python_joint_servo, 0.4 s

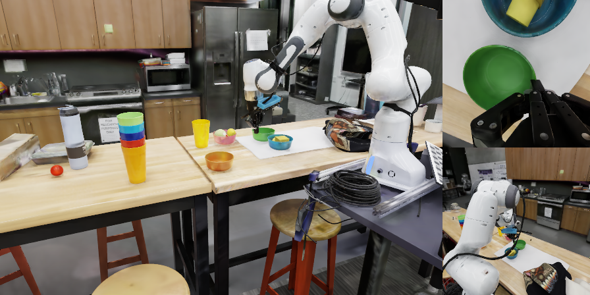R joints -4 27 21 -118 -27 139 23, 558 154 68, -1 -12 -99, -22 97 -12, 3. Camera -532 1053 510, 79 -50 -35, -54 -84 -1
arm.servo_j([-0.062, 0.471, 0.364, -2.054, -0.463, 2.426, 0.398])
arm.gripper.move(0.003)

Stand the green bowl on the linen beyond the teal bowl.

arm.servo_j([-0.036, 0.479, 0.339, -2.054, -0.504, 2.460, 0.439])
arm.gripper.move(0.000)
